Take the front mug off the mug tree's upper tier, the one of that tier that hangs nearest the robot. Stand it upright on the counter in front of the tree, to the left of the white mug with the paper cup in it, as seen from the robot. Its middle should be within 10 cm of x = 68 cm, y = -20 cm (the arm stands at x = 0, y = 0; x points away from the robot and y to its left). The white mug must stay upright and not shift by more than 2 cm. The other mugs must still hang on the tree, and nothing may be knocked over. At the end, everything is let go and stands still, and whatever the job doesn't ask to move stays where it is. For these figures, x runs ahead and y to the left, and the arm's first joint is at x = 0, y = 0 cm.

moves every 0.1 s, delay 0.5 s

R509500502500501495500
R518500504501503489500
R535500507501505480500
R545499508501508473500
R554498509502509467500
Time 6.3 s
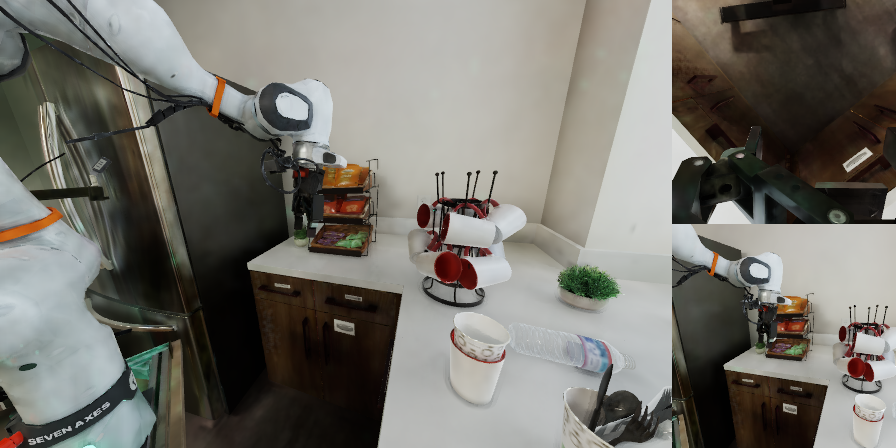C515 R478545380485598489452503588088e393454318

R559497509502510463500
R561497508502511461500
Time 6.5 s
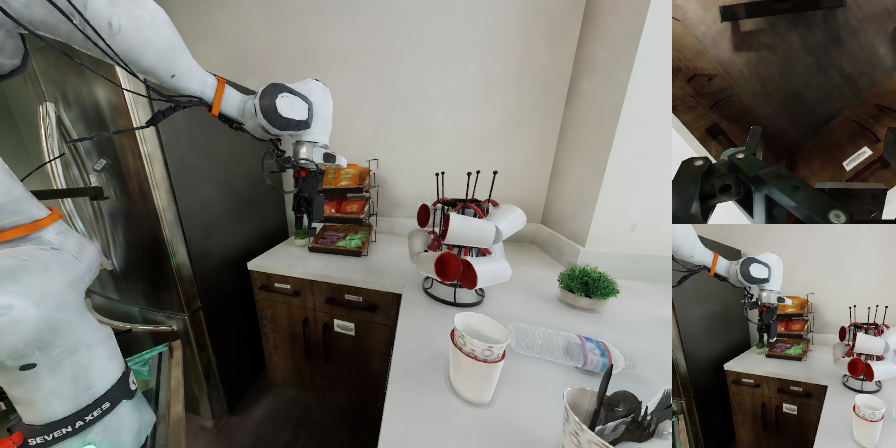C515 R480545381487599490452503588088e393454318

R562498507503511461500
R562498508504511461500
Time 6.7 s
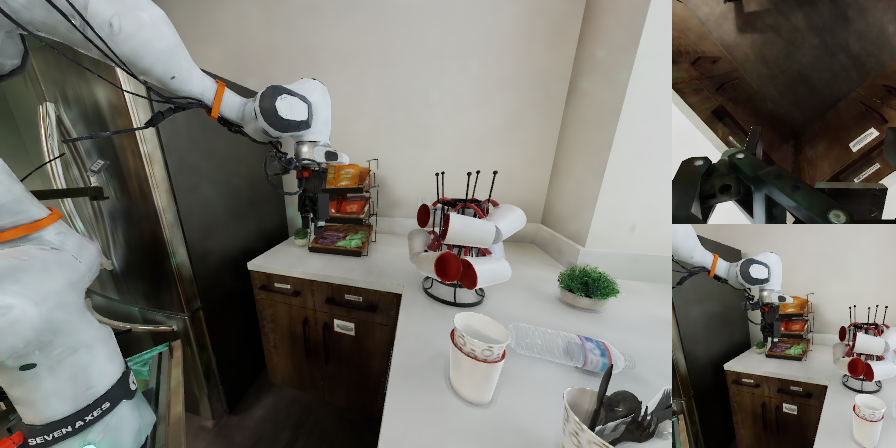C515 R489545383503600491457509590088e392454318

R564500509504511461500
R564502510504510463500
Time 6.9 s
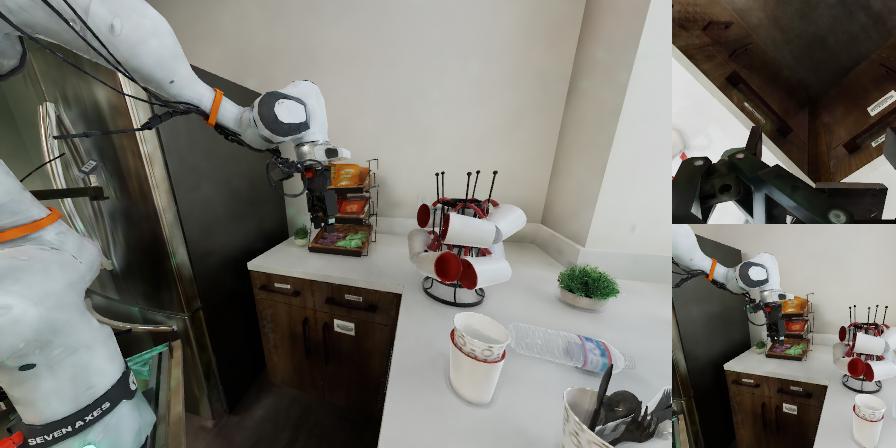C515 R499545385522597492464516592088e392454319

R547504510504507474500
R548503512505507475500
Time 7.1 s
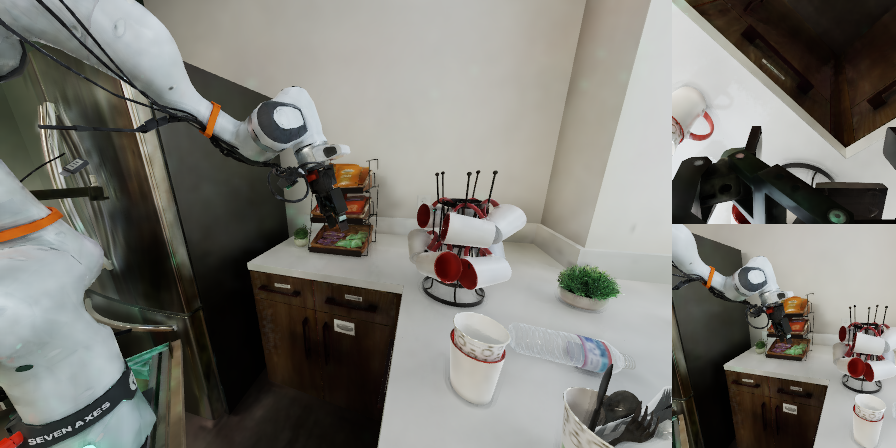C515 R506544386537593491470521593088e392454319

R538498511505505482500
R549496512505506476500
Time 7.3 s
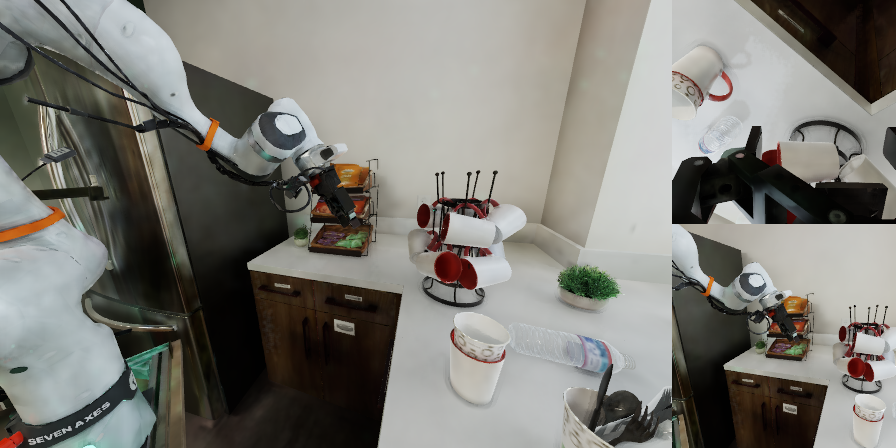C515 R515543386555583489481526595088e393454321

R559497511504507471500
R565498508504509467500
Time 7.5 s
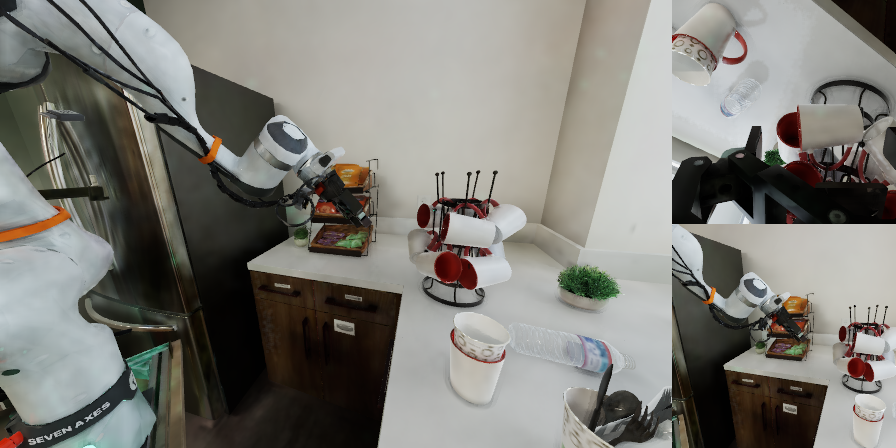C515 R524545387570571487491528596088e397454324

R567501509505509467500
R560502509505508471500
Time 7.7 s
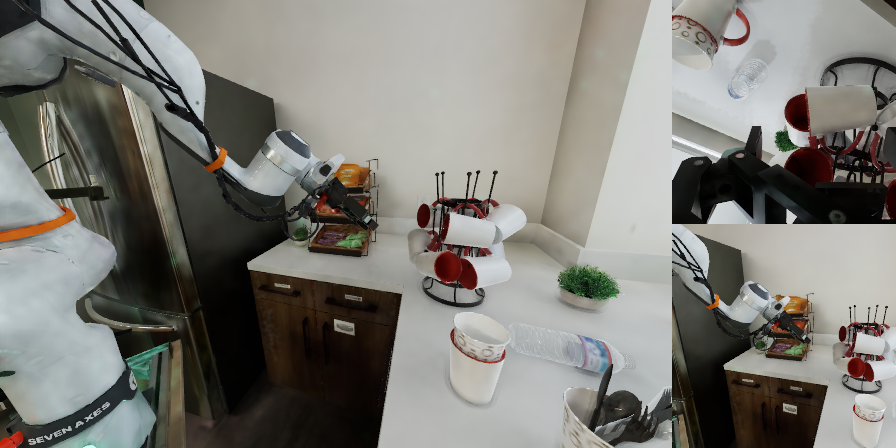C515 R529545388576563486496526596088e401455326

R552502509504506474500
R540500509503505480500
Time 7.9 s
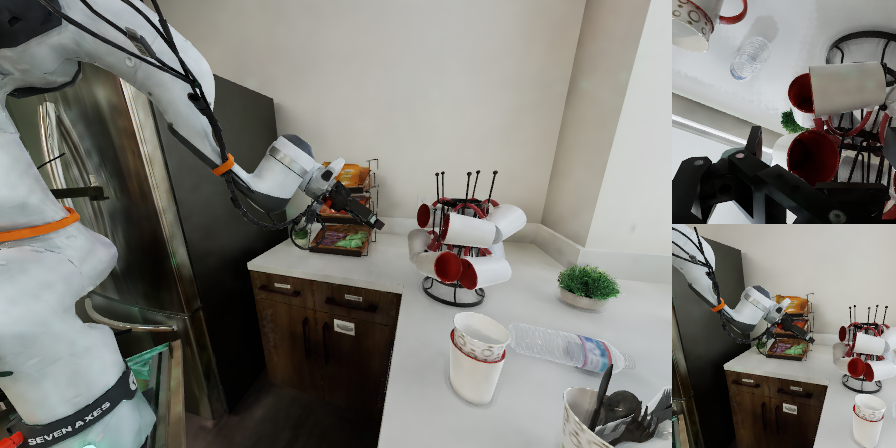C515 R534544388582555485500526597088e405455327

R530499508503503485500
R520496507502502490500
